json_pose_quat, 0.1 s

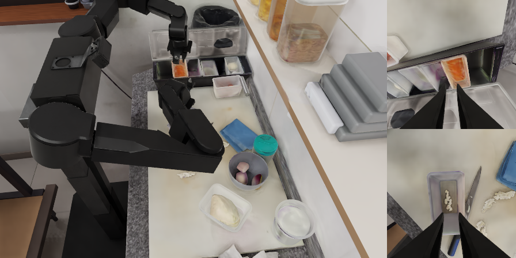R 311 125 129, 14 21 -97, 81 -59 -1, 26. L 330 415 180, 4 17 -98, -96 27 0, 18. Camera 266 -625 922, 7 64 -77, 99 -12 0
{"right": {"position": [0.311, 0.125, 0.129], "rotation": [0.063, -0.885, -0.447, -0.114], "gripper": 0.026}, "left": {"position": [0.330, 0.415, 0.180], "rotation": [0.069, -0.604, 0.792, 0.053], "gripper": 0.018}}

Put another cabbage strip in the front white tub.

{"right": {"position": [0.340, 0.099, 0.117], "rotation": [0.068, -0.923, -0.361, -0.110], "gripper": 0.032}, "left": {"rotation": [0.069, -0.603, 0.793, 0.054], "gripper": 0.020}}
